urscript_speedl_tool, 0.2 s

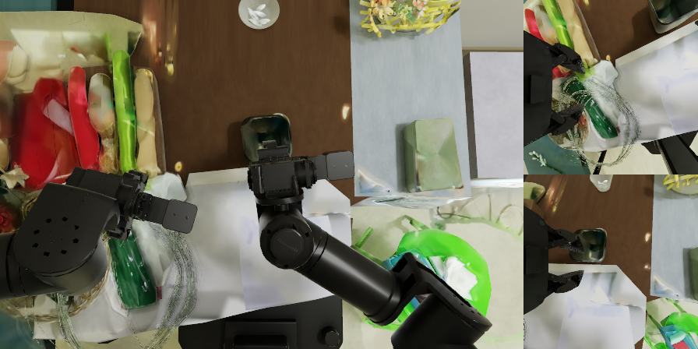R 21 747 104, -2 98 21, 11 21 -97, 45. L -262 703 5, -18 98 -7, -25 -12 -96, 75. Camera 852, 0 99 11, 100 0 0

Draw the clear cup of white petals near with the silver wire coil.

speedl(in_tool([-0.002, 0.000, 0.015, -0.01, 0.00, 0.00]), a=5) # right
rq_move(134) # right
speedl(in_tool([0.003, 0.000, 0.022, 0.00, 0.00, 0.00]), a=5) # left
rq_move(51) # left
